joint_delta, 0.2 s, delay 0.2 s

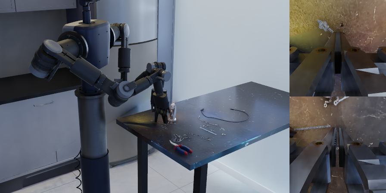R joints -37 105 27 -64 42 83 -3, 422 127 36, 11 28 -95, 92 -38 0, 3. L joints -97 -112 129 -109 9 131 -154, 346 169 16, -9 -5 -99, 89 44 -10, 0. Camera 949 -1674 873, -32 88 -34, 94 34 0

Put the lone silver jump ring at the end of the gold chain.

R478487492495499453470501
